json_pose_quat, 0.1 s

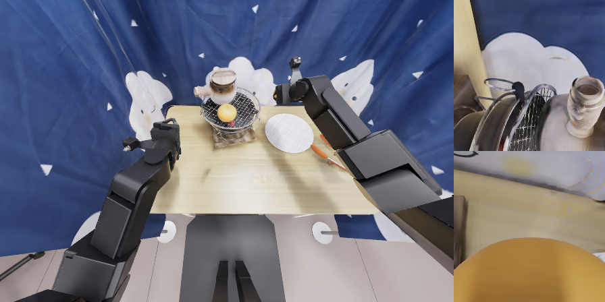R 690 -209 233, 67 14 -73, 20 -98 0, 66. L 505 195 261, 94 5 -35, 35 -16 92, 62. Base. Camera 219 23 638, 48 -1 -88, -2 -100 0
{"right": {"position": [0.690, -0.209, 0.233], "rotation": [0.037, -0.925, -0.096, -0.365], "gripper": 0.066}, "left": {"position": [0.505, 0.195, 0.261], "rotation": [0.355, 0.616, 0.543, 0.446], "gripper": 0.062}, "base": [0.000, 0.000, 0.000]}

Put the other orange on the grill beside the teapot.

{"right": {"position": [0.689, -0.192, 0.233], "rotation": [0.041, -0.926, -0.107, -0.359], "gripper": 0.061}, "left": {"rotation": [0.356, 0.617, 0.543, 0.445], "gripper": 0.063}}
